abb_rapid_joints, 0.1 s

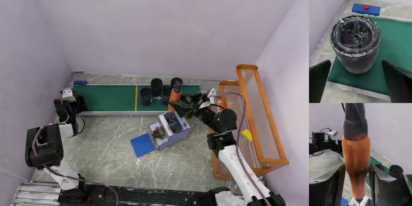R joints 17 67 49 35 -40 12, 324 -92 370, 52 82 24, 85 -53 -2, 37. L joints 17 101 41 45 0 1, 452 445 90, 92 29 -27, 30 -95 1, 89. Camera -101 -22 985, 54 2 -84, 6 -100 2
T_ROB_R: MoveAbsJ [16.8,66.7,49.3,35.2,-39.8,11.8], vmax, fine, tool0;
T_ROB_R: g_MoveTo 37.2;
T_ROB_L: MoveAbsJ [17.2,101.0,40.8,45.2,-0.3,0.9], vmax, fine, tool0;
T_ROB_L: g_MoveTo 88.9;

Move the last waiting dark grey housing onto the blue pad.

T_ROB_R: g_MoveTo 20.4;
T_ROB_L: MoveAbsJ [17.0,104.4,44.0,44.5,-0.3,1.0], vmax, fine, tool0;
T_ROB_L: g_MoveTo 89.0;
